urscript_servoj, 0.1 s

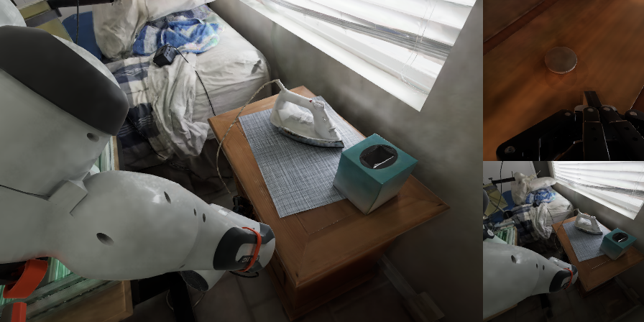R joints -69 83 23 -110 77 143 -122, 407 -82 -127, 63 62 -47, 1 60 80, 0. Camera 281 -499 561, 18 65 -73, 91 -40 -13
servoj([-1.2113, 1.4556, 0.3994, -1.9143, 1.3422, 2.4996, -2.1306])
rq_move(255)

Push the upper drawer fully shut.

servoj([-1.2054, 1.4813, 0.4145, -1.8849, 1.3778, 2.5213, -2.1653])
rq_move(254)
